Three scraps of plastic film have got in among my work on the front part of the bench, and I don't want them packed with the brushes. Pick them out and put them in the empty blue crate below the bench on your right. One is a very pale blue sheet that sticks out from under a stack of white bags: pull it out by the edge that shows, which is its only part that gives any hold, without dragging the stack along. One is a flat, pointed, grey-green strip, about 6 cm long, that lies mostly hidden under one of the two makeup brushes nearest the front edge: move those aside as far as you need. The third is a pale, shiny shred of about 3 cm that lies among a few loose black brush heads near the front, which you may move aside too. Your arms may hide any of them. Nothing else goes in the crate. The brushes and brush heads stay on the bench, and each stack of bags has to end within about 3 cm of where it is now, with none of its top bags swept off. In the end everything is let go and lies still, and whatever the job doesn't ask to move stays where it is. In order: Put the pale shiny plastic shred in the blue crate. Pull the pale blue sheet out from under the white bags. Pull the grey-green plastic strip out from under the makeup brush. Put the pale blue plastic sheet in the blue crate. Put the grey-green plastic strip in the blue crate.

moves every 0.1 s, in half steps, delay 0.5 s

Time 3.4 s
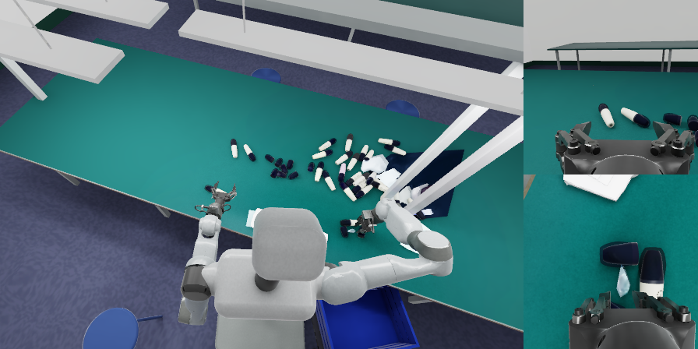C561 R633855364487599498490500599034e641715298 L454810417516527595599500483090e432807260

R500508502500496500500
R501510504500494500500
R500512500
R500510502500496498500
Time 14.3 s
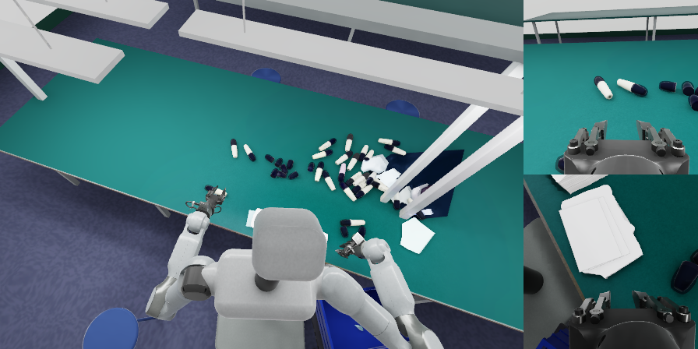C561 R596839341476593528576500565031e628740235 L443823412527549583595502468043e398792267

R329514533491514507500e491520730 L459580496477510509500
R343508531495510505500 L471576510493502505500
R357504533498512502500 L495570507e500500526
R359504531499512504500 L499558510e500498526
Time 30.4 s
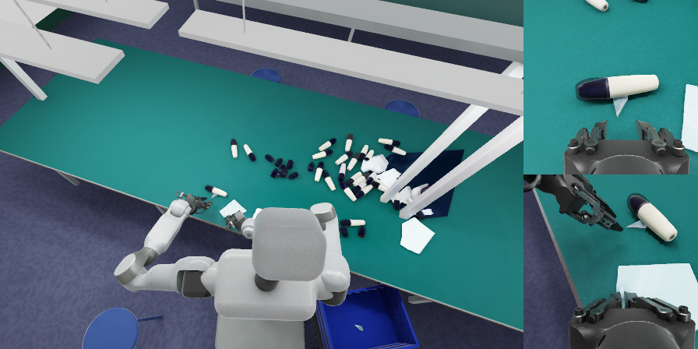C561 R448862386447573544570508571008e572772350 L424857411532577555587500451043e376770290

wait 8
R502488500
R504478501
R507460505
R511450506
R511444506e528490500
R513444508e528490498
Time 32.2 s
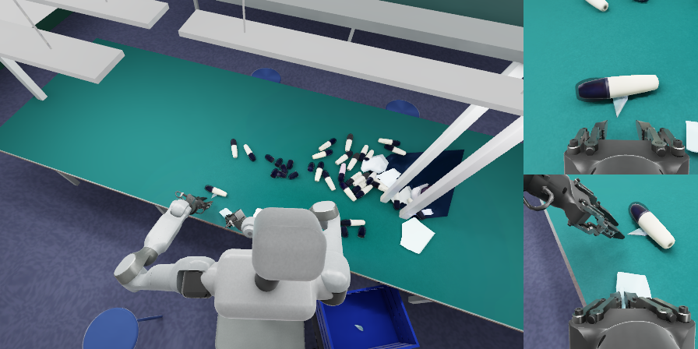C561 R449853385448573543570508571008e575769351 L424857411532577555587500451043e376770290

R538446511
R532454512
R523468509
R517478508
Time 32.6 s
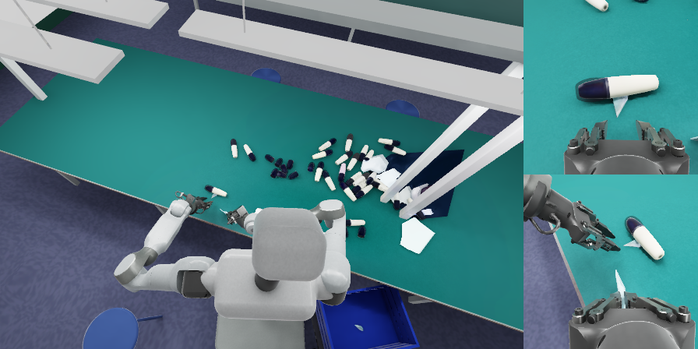C561 R454841385447573543570508571008e582765352 L424857411532577555587500451043e376770290

R511490504
R505496505
R503500504
R503500504
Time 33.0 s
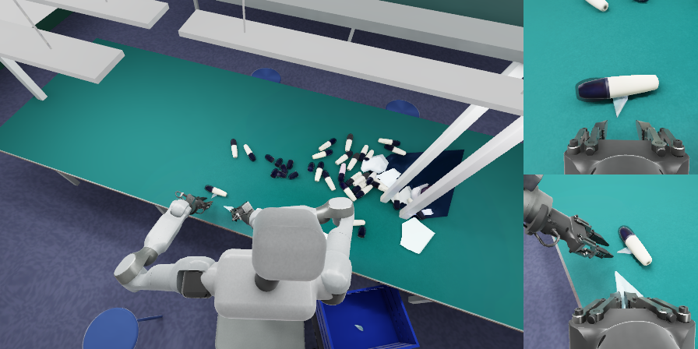C561 R459833385447573543570508571008e587761352 L424857411532577555587500451043e376770290

R503500504
R503500504
R503500504
R503500504
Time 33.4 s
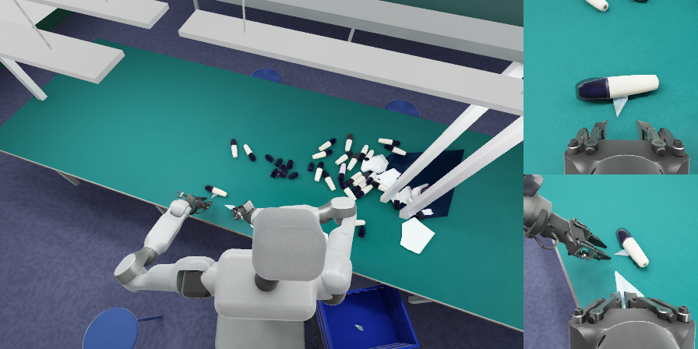C561 R460831386447573544570508571008e589760352 L424857411532577555587500451043e376770290

hold
hold
hold
hold
hold
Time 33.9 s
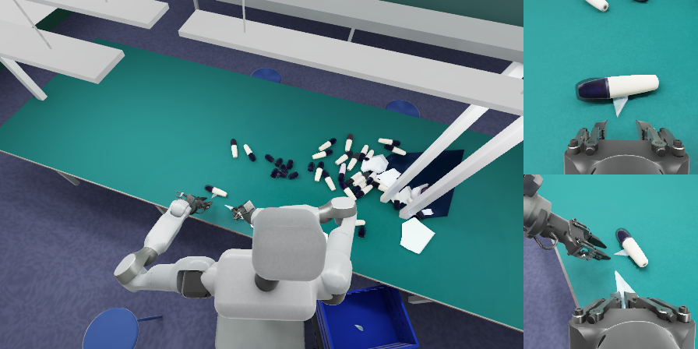C561 R461831386447573544570508571008e590759351 L424857411532577555587500451043e376770290

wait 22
R514484500
R528468500
R550448499
R568440496502498498493
R588444493e581430476
R602452489500500498493e592424462
R619474483499500494493
R626488478
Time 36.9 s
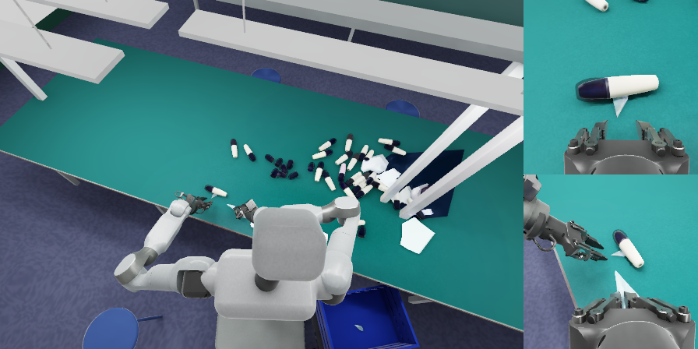C561 R466826386447573543570508571008e596755350 L424857411532577555587500451043e376770290

R629500473499502496493
R633506471499504494493e594444393
R633506471499504494493e584442385
R631504471
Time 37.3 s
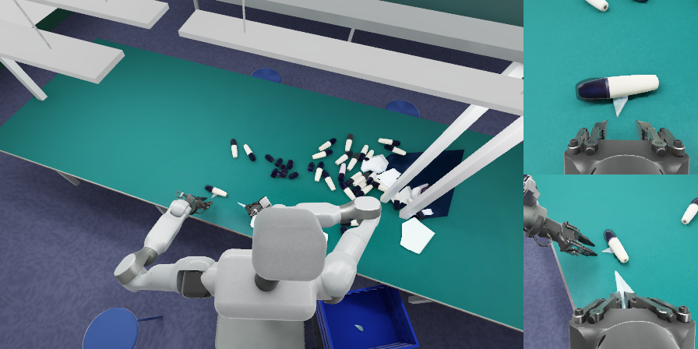C561 R484817383448574543569507572008e612744342 L424857411532577555587500451043e376770290

R633504473497504496493
R633506471497506494493
R634502475499506496493
R631504469497504496493
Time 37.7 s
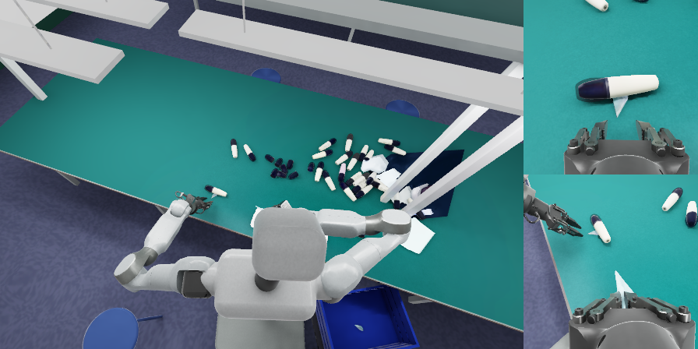C561 R509817377450575542569505572008e631735321 L424857411532577555587500451043e376770290

R633504471497506496493
R633504473499508496493
R633506467499508496493
R629506459499506496493
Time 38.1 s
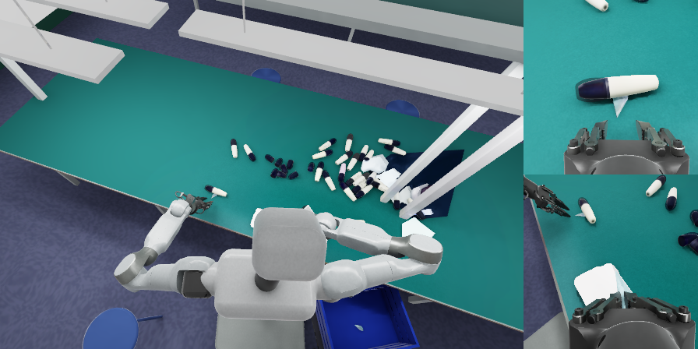C561 R533818371451577542568504573008e641728292 L424857411532577555587500451043e376770290

R626508447499506494493
R621510440497506494493
R613510427497506494493
R610512421497504494493e445476399
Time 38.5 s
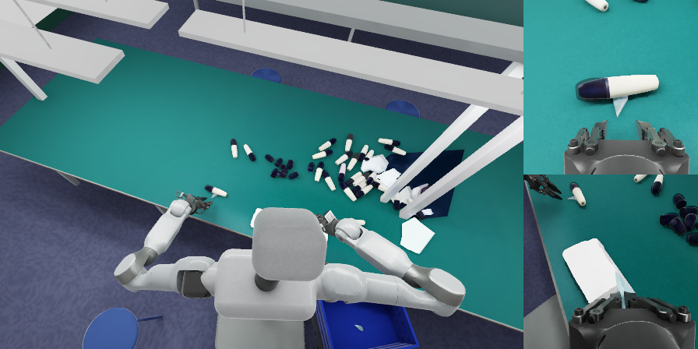C561 R555818365453578541568503573008e642724266 L424857411532577555587500451043e376770290

R600512409493502493493e445476411
R594510408493502491493
R580510399492498489493
R575514392490498489493
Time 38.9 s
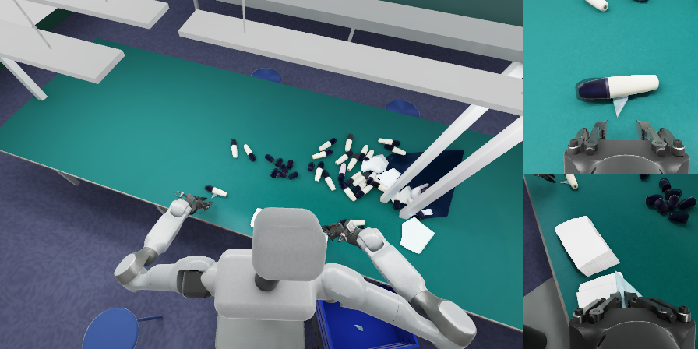C561 R580819353456580541569501572008e634719241 L424857411532577555587500451043e376770290

R564514386491498491493
R558512382491498491493e435470443
R547514376491500491493e429474444
R541512381493500491493
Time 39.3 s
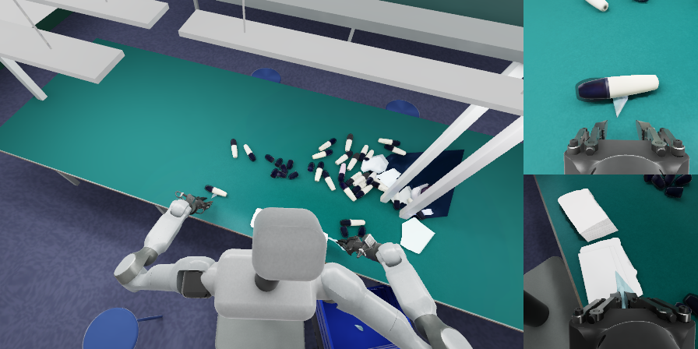C561 R597821334460584537567500574008e623713225 L424857411532577555587500451043e376770290

R538512375491498491493
R538512373491498491493
R536518373491500493493e436484465
R534522376491498493493e441496466
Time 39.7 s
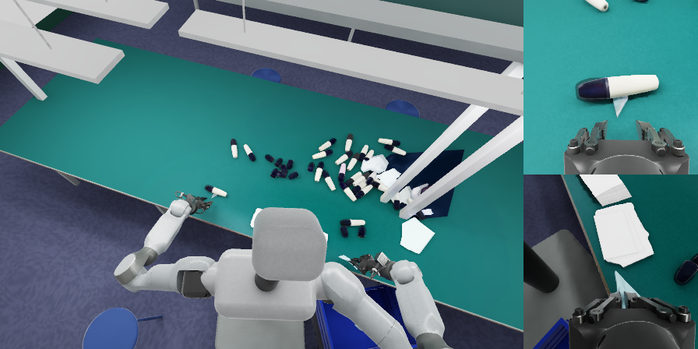C561 R609824311464588531564499577008e612705215 L424857411532577555587500451043e376770290

R534538386493498491493
R531552392492498489493
R523574408493498493493
R519590422495498495493
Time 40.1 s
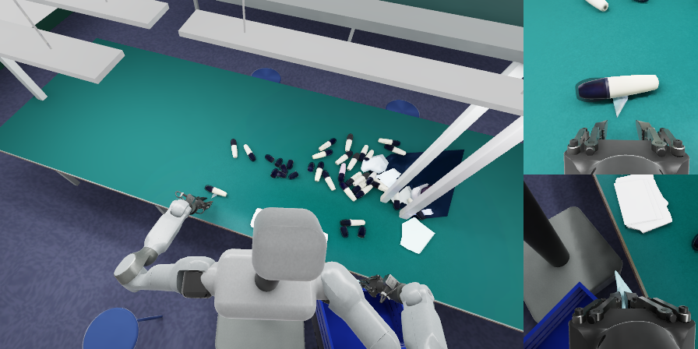C561 R616827286468592524561500579008e600700207 L424857411532577555587500451043e376770290

R512606446497498496493
R507616465498498498493e515590492
R502622484498498498493e520602497
R502624498500498498493
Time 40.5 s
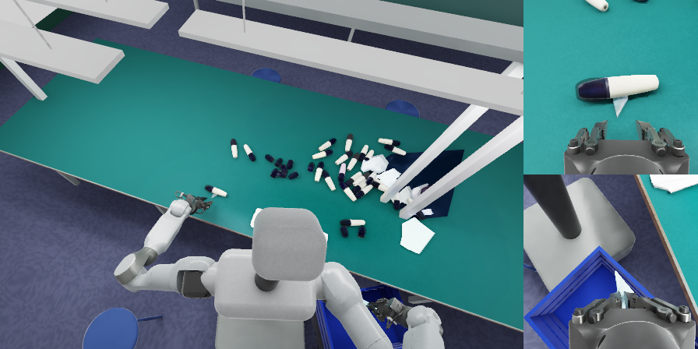C561 R622835266474595519558500581008e593702203 L424857411532577555587500451043e376770290

R498624502
R500626500500498498493
R500626500498496498493
R498626502498496498493
